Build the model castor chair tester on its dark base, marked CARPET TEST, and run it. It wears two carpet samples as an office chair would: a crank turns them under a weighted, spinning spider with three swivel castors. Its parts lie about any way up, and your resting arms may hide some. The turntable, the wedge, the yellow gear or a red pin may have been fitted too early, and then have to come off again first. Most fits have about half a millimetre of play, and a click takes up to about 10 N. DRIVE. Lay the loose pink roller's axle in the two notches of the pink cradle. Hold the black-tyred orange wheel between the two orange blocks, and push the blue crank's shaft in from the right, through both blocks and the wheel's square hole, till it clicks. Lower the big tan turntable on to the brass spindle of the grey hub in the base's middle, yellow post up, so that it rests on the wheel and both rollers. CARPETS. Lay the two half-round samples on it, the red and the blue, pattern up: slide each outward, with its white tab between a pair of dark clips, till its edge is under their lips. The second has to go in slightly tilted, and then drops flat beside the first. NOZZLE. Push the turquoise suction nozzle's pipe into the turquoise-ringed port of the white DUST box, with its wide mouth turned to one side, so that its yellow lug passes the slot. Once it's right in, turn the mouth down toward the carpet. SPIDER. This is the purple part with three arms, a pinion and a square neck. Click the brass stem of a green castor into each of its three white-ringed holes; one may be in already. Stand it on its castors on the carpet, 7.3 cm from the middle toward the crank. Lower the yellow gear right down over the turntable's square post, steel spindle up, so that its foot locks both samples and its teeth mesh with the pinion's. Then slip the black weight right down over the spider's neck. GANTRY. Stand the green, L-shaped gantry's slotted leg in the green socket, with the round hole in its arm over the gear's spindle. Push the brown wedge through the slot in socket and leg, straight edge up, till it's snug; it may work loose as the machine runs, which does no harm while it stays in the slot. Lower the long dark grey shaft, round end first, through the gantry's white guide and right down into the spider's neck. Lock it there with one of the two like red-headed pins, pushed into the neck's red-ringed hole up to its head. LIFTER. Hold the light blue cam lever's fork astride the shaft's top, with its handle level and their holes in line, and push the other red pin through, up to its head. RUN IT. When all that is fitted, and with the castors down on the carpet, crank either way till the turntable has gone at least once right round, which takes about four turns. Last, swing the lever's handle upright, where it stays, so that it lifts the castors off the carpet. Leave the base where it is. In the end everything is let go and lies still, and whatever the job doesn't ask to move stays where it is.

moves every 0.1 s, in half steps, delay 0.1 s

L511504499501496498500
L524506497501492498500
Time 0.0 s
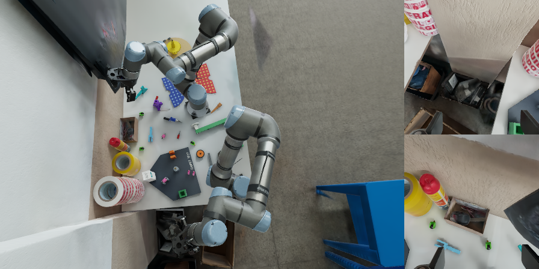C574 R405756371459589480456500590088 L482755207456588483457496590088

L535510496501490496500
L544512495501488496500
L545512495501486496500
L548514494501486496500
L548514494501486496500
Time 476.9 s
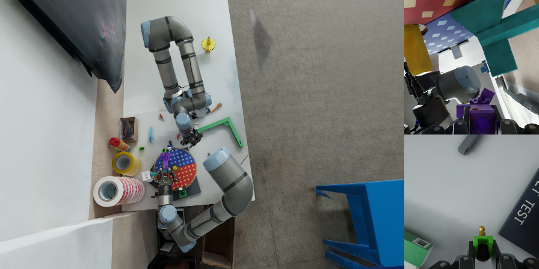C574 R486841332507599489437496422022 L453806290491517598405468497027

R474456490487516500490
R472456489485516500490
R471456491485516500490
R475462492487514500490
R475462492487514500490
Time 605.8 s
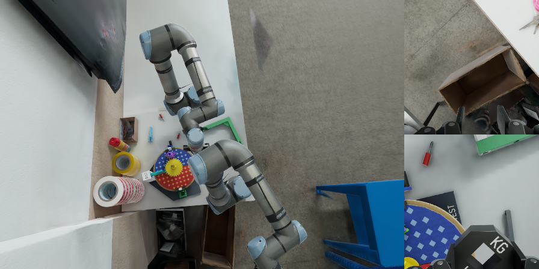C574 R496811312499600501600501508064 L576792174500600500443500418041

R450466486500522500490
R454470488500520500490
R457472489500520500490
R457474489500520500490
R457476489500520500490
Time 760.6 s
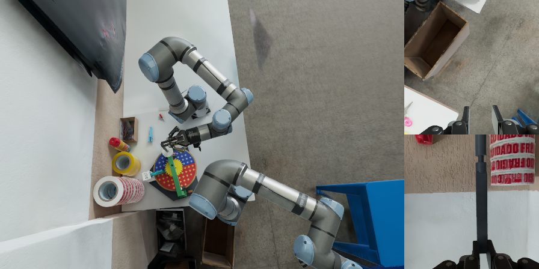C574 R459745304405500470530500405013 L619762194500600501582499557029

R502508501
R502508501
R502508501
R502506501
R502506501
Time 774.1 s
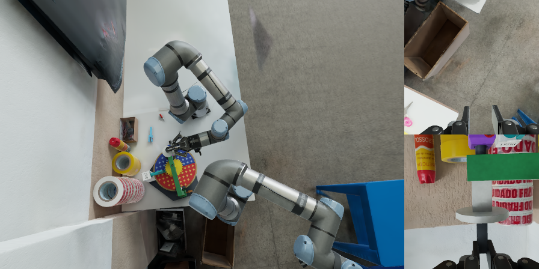C574 R459777304405500470530499405013 L619762194500600501582499557029

R500508500
R500508500
R500508500
R500508500
R499508502
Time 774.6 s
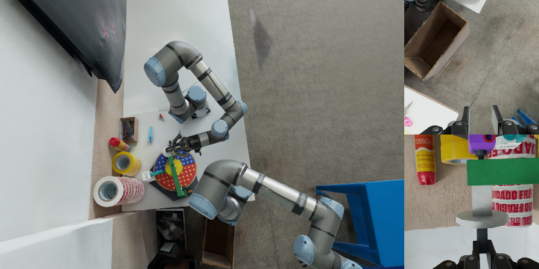C574 R459778304405500470530500405013 L619762194500600501582499557029

R499508502
R500508500
R500508500
R500508500
R500508500
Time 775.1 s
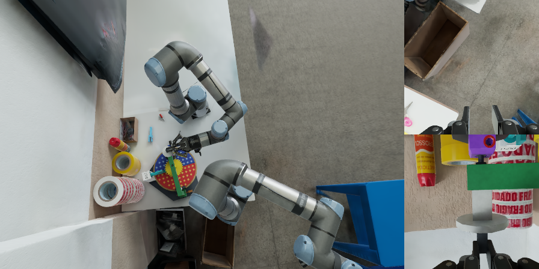C574 R459779304405500470530499405013 L619762194500600501582499557029

R500508500
R500508500
R500508500
R499508502
R499508502
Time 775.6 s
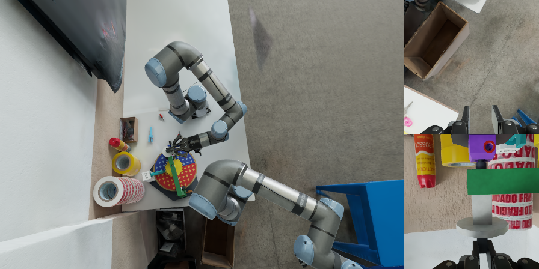C574 R459780304405500470530500405013 L619762194500600501582499557029

R499510502
R500508500
R500508500
R502508501
R502506501
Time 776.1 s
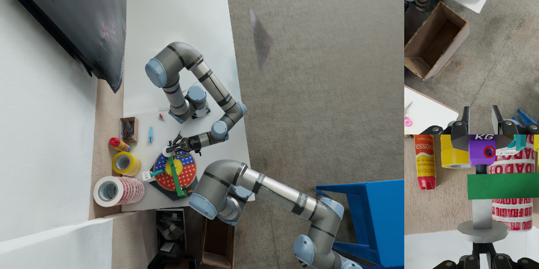C574 R459782304405500470530499405013 L619762194500600501582499557029

R500506500
R499506502
R499506502
R499504502
hold
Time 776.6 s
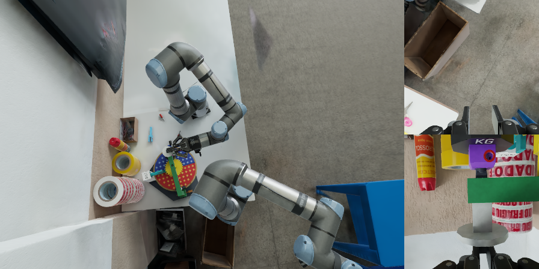C574 R459783304405500470530499405013 L619762194500600501582499557029

hold
hold
R500500500
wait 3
R500500500500500500514
R500500500500500500514
R500500500500500500514
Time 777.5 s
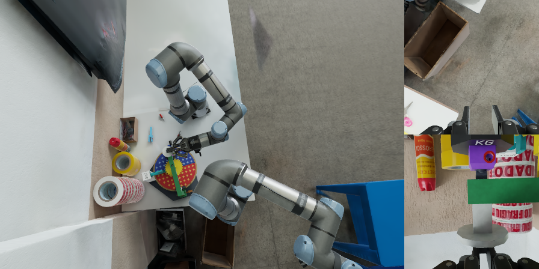C574 R459783304405500470530500405013 L619762194500600501582499557029

R500500500500500500514
R500500500500500500513
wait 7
R510500503
R519500506
R527500508
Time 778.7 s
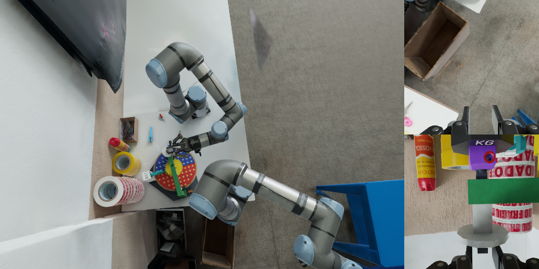C574 R459783304405500470530500405026 L619762194500600501582499557029

R523500507
R525500508
R523500505
R525500506
R525500506
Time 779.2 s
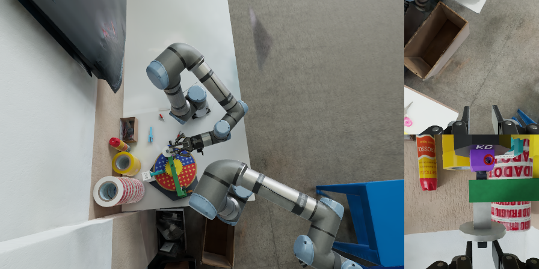C574 R463783306405500470530500405026 L619762194500600501582499557029

R523500505
R521500507
R519500506
R517500505
R518498503
